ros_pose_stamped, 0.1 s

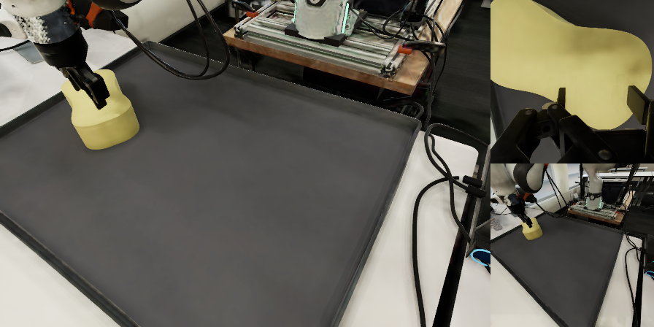R 614 -220 107, -17 -26 -95, 8 96 -28, 66. Camera 879 367 465, -54 -42 -72, -56 82 -6
pose: {position: {x: 0.6144, y: -0.2202, z: 0.1066}, orientation: {x: -0.049, y: -0.986, z: 0.138, w: 0.077}}
gripper: {position: 0.0659}

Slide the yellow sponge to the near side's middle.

pose: {position: {x: 0.6130, y: -0.2373, z: 0.1128}, orientation: {x: 0.149, y: -0.981, z: 0.045, w: 0.112}}
gripper: {position: 0.0658}
